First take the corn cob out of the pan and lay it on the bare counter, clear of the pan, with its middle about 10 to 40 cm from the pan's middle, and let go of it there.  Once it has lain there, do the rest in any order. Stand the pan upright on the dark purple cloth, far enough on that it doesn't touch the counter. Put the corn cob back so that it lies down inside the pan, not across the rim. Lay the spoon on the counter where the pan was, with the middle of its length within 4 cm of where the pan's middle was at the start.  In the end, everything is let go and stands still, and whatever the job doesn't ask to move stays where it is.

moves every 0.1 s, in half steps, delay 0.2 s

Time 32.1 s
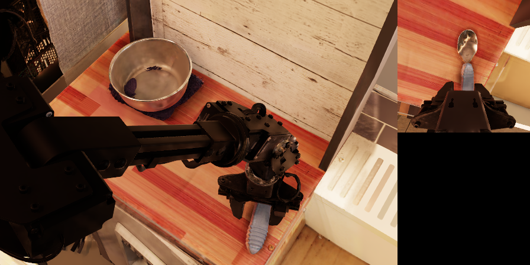C557 R520645312503600497403504524035

R510494499
R506498499
R504498500
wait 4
R500508500500498502500
R500514496498498504500
R497518494
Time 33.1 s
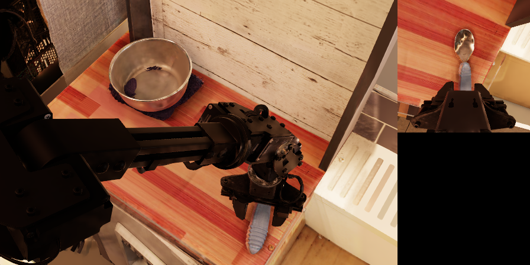C557 R521644312504600497403505524035

R497520494499500506500
R497516494499500506500
R496520496
R496522496
R496516498
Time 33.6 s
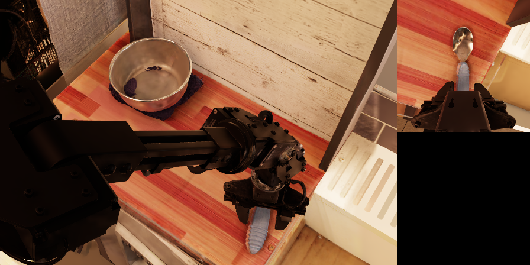C557 R522646311504600498403505522035

R494512499
R494508499
R496508498
R494508499
R494508499
R496504500
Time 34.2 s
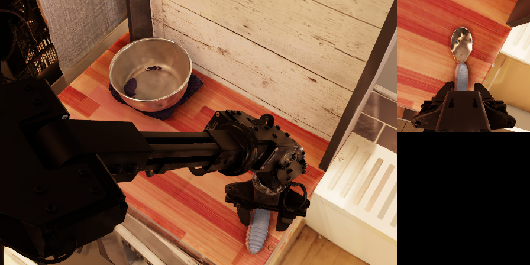C557 R522647311504600498403505522035

R498502500
hold
hold
R500500500500500500464
R500500500500500500464
R500502498500500500477
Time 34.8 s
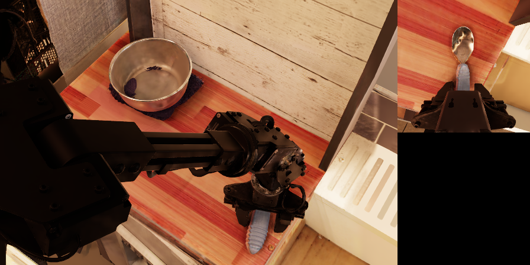C557 R522648311503600498403504523029

R500500500500500500477
R500500500500500500477
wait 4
R497470510502502498490
R494440521504506496490
R469450527502518498490
R445464532500530498490
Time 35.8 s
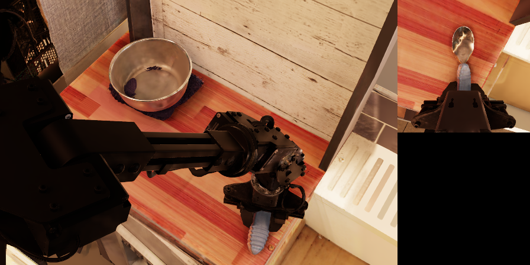C557 R521647311502600497403503524023

R434480543498530498490
R432488547500528498490
R434492545500526498490
R442492540500524498490
R457494532500514498490
